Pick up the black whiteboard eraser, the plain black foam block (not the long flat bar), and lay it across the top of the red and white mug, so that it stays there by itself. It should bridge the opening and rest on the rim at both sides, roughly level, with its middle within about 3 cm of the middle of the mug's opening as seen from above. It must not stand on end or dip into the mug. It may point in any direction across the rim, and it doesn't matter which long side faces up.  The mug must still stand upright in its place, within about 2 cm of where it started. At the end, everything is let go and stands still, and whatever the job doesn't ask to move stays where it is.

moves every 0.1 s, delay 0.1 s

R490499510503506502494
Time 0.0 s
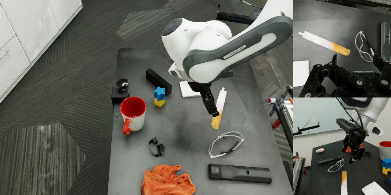C554 R555693376548586482502478402088e614565354

R479497520505511505494
R461496537509520509484
R448495549512527512489
R438497557514533514480
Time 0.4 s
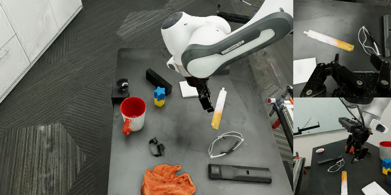C554 R550692382542589482493484402075e614565355

R433499561514535515489
R431503562515536515485
R430506562515536515495
R430511561515536515500
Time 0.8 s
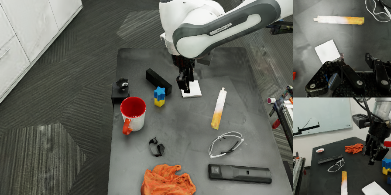C554 R533690400522596486463495407055e610568359

R431515560514536515500
R440517552512531513500
R448518545510527511500
R464514529507518507500
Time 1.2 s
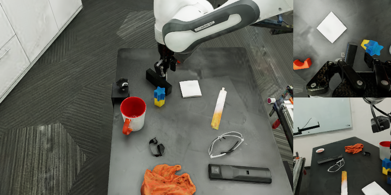C554 R516693416505600496435500424054e604574362

R477509517504511504500
R486504508502506502500
R490500504501504502500
R492499503501503502500
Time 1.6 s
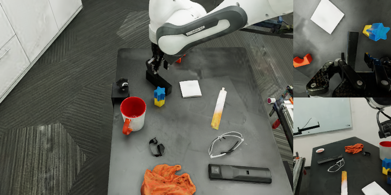C554 R510697421502600499428501431054e600579363

R494499503
R496500502
R497501501
R498502500
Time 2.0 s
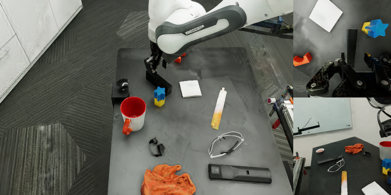C554 R509696422500600500426500432054e600579363

hold
hold
hold
hold
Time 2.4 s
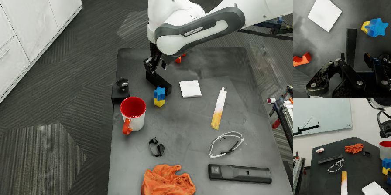C554 R508697422500600500426500433054e599580363

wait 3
R500510501
R499521503
R498533504
R498542505
R497540505
R497535504
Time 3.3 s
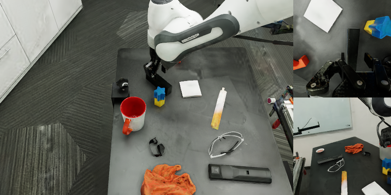C554 R508705422500600501425501433054e596583363

R497524503
R497516502
R499508500498499501492
R502503499498499501492
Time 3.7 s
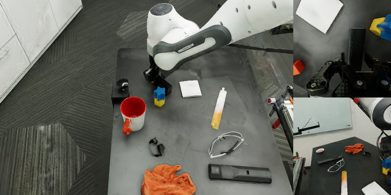C554 R508713423501600502425502434052e593587364

R502500498498499501460
R502500499498499501460
R501500498498499501460
R501500498498499501469
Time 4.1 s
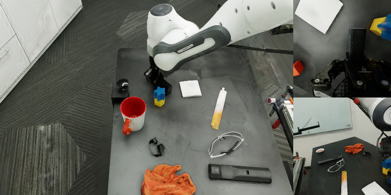C554 R508713423501600501425502434030e593588364

R502500498498499501472
R502500498498499501472
R502500498498498501472
R502500498
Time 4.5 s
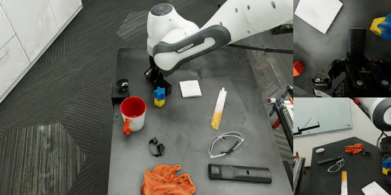C554 R508713423501600501425501434029e593588365

R502500498
R502500498
R501500498
R503489497
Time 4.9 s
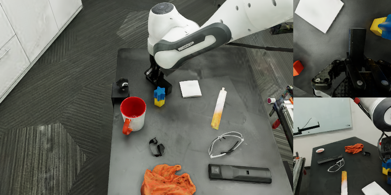C554 R508713423500600500426500433029e594587366

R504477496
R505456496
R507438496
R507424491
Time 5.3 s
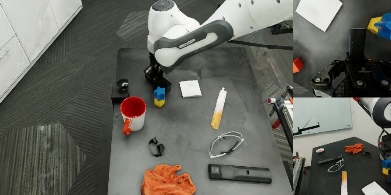C554 R507708423498600500426498433029e596585365

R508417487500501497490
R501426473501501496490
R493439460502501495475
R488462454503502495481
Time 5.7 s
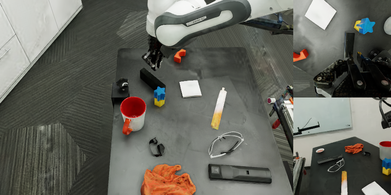C554 R504686418495600497427495432016e602576362

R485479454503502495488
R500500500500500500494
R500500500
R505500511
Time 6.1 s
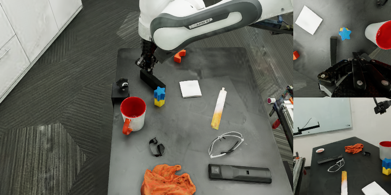C554 R499680406495600497428494430000e603573357

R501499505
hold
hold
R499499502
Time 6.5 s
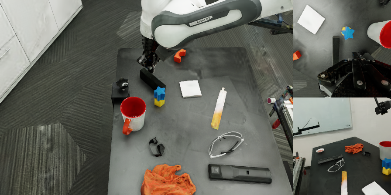C554 R500680407495600496428494431000e604573358

R500498503
R500498503
R500507512501502499540
R500515520502502499540
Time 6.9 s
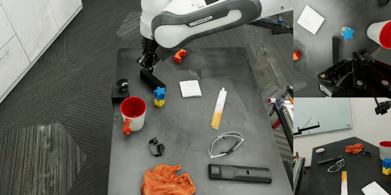C554 R500680407495600496428494431002e603574358

R500526530502502498540
R499534536502502497540
R497535537502502497530
R496539535503501497521
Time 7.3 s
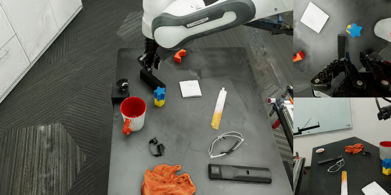C554 R502686414497600497426496433037e602576360

R494541532503501497512
R494539526503501498500
R493542519
R493546513
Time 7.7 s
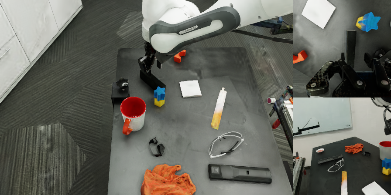C554 R503697422499600500424499435053e597583364

R493534508
R494530505
R494525504
R495520503
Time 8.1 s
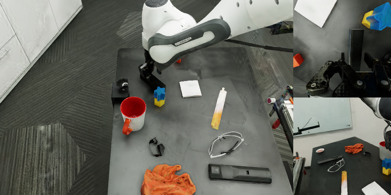C554 R503707424500600501424500435053e593588365

R495517502
R496512502500498500493
R496508501499498500493
R495504501499499500460
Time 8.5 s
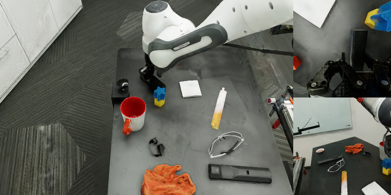C554 R504711424500600501424501435049e592590365

R495503501499499500460
R495503501500499500460
R495503501500499500468
R496503501500499500472
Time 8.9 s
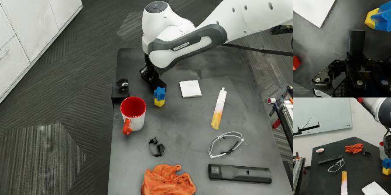C554 R503711424500600501424501435028e592590365

R497503501499499500472
R498503500499499500472
R500503500
R501503499
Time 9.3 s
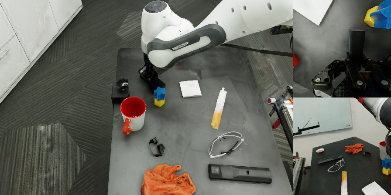C554 R502711424499600501425500434028e592591366

R502503499
R502503499
R503492498
R504481497
R505462496
R507443495
R509426495
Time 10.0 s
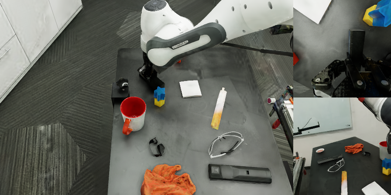C554 R501709425499600501425499434028e592590366

R511415496
R510413492
R509416488502500497490
R504439475502500496490
